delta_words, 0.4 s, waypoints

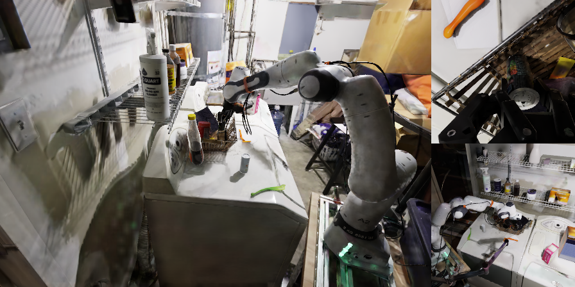R 75 547 1114, -19 97 17, -66 0 -75, 41. Camera 630, 3 53 85, 100 -6 0

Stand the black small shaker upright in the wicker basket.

R right 1 near 1 tipaway 0 close 40
